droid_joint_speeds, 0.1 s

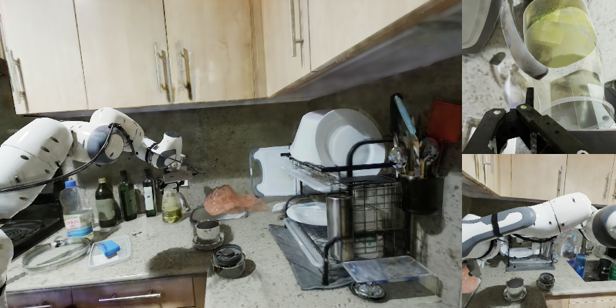R joints 20 45 14 -72 17 135 -57, 696 470 155, 13 48 -87, -96 26 0, 74. Camera 80 -650 467, 69 72 -11, 71 -70 -7

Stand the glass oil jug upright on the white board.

[-0.01, -0.11, 0.00, 0.07, -0.03, -0.18, 0.06, 0.61]
